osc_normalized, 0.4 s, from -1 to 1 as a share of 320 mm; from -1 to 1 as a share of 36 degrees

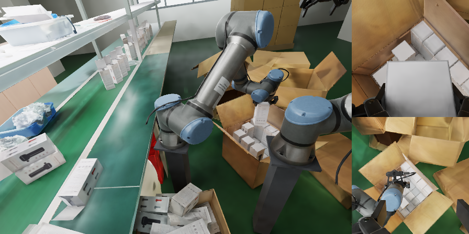R 367 -312 1174, 50 1 -87, -1 -100 -2, 87. L 521 -214 625, 42 3 -91, 4 -100 -2, 74. Camera -565 2 1326, 75 30 -59, 27 -95 -13

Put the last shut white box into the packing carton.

[0.000, 0.000, 0.000, 0.000, 0.000, 0.000, -1.00, 0.146, -0.052, -0.390, 0.056, -0.089, 0.500, -0.68]
